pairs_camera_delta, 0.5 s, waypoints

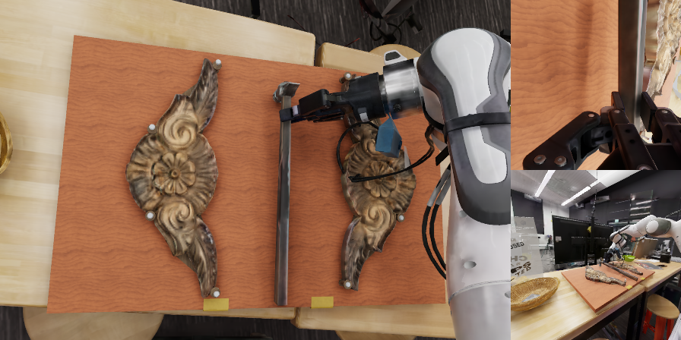R 62 -97 695, -90 16 41, -42 -6 -90, 22. Camera 732, 24 -13 -96

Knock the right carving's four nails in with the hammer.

position x=-7 y=-1 z=+4 rotation rx=+0.7 ry=+1.5 rz=+1.0 grip=-22
